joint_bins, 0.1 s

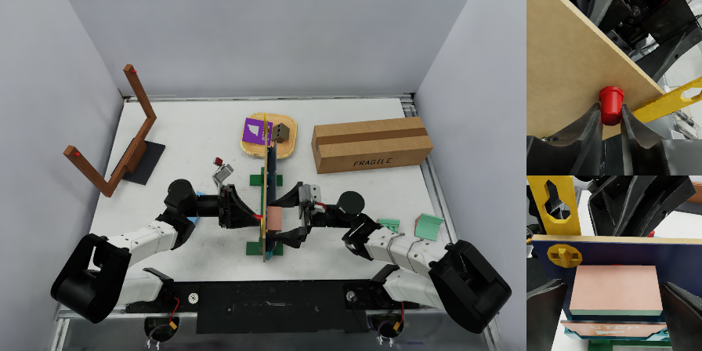R joints 38 67 18 50 -49 2, 159 -10 188, 3 100 3, 100 -3 0, 82. L joints -27 74 21 53 63 -49, 164 39 188, -1 -100 -1, -67 0 74, 17. Camera -161 5 959, 51 1 -86, -1 -100 -2

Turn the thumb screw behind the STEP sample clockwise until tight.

128 128 128 128 128 128 234 127 125 127 126 127 140 0
